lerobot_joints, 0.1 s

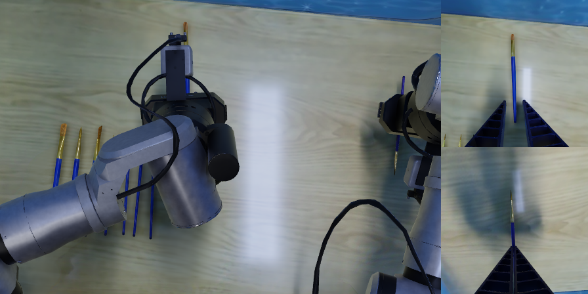R joints -44 -19 -16 -62 -11 94 84, 452 -330 44, 1 1 -100, 5 100 1, 4. L joints -50 11 -54 -76 7 80 15, 464 14 49, 56 8 -83, 15 -99 0, 27. Camera 244 -62 971, 15 2 -99, 10 -99 0
{"right_j1.pos": -43.8, "right_j2.pos": -19.3, "right_j3.pos": -16.1, "right_j4.pos": -61.9, "right_j5.pos": -10.9, "right_j6.pos": 93.9, "right_j7.pos": 84.2, "right_grip.pos": 4, "left_j1.pos": -50.3, "left_j2.pos": 11.1, "left_j3.pos": -53.8, "left_j4.pos": -76.0, "left_j5.pos": 7.3, "left_j6.pos": 79.7, "left_j7.pos": 15.4, "left_grip.pos": 26}

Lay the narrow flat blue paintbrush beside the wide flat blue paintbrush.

{"right_j1.pos": -43.6, "right_j2.pos": -19.7, "right_j3.pos": -15.6, "right_j4.pos": -62.0, "right_j5.pos": -11.2, "right_j6.pos": 93.8, "right_j7.pos": 84.4, "right_grip.pos": 0, "left_j1.pos": -50.9, "left_j2.pos": 11.5, "left_j3.pos": -54.5, "left_j4.pos": -76.0, "left_j5.pos": 7.7, "left_j6.pos": 79.5, "left_j7.pos": 15.2, "left_grip.pos": 26}
